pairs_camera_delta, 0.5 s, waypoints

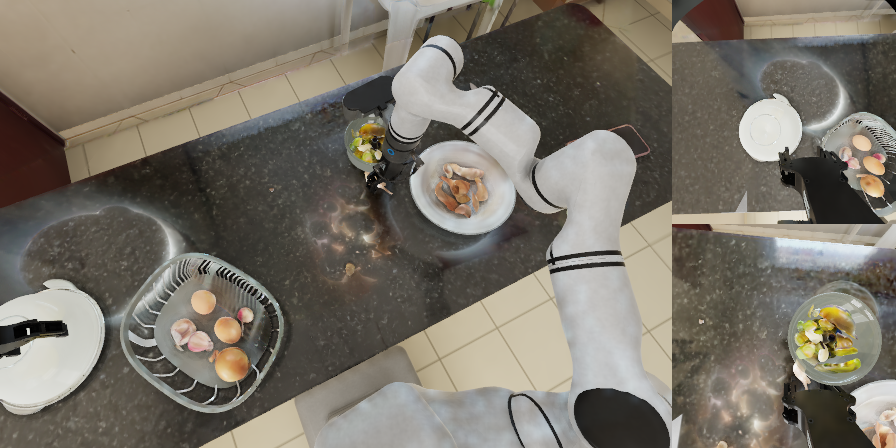R 102 -90 710, -4 31 95, 84 -51 20, 45. L -438 169 473, -7 31 95, 92 -36 18, 61. Camera 645, 0 -36 -93

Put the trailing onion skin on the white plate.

R: position x=+0 y=+1 z=+3 rotation rx=+0.1 ry=+0.3 rz=-0.2 grip=-30 | L: position x=+0 y=+0 z=+0 rotation rx=+0.0 ry=+0.0 rz=-0.1 grip=+1
